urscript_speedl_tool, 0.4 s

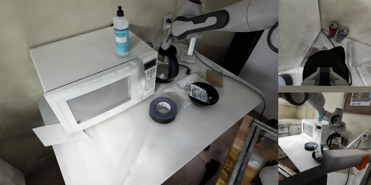R 171 528 867, -28 94 18, 55 0 84, 0. Camera 764, 0 73 68, 100 0 0

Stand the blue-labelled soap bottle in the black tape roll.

speedl(in_tool([0.055, -0.025, -0.205, 0.00, 0.07, 0.01]), a=5)
rq_move(255)
